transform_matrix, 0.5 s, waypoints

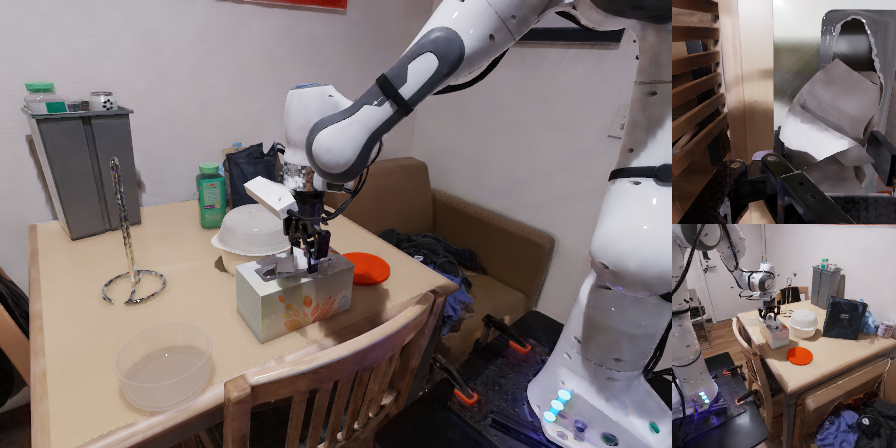R 480 228 140, 0 0 -100, 100 -8 0, 63. Camera -62 634 545, 67 -61 -42, -64 -76 7
matrix: 0.080 0.997 0.003 0.480 0.997 -0.080 0.001 0.228 0.001 0.003 -1.000 0.140; gripper: 0.063

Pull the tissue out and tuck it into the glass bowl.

matrix: 0.080 0.997 0.003 0.479 0.997 -0.080 0.001 0.229 0.001 0.003 -1.000 0.186; gripper: 0.024
